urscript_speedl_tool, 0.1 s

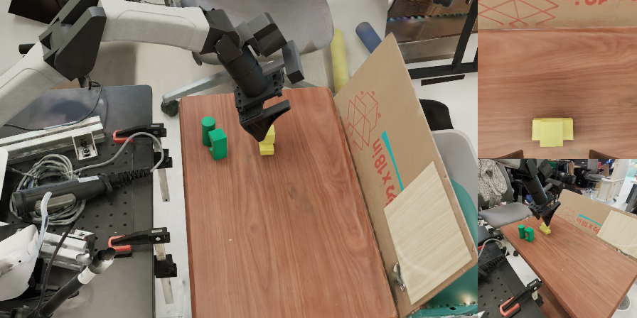R 38 940 947, 47 88 2, 7 -1 -100, 74. Camera 1009, 0 74 67, 100 0 0

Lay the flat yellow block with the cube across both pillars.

speedl(in_tool([0.012, -0.018, 0.082, 0.02, 0.16, 0.01]), a=5)
rq_move(0)
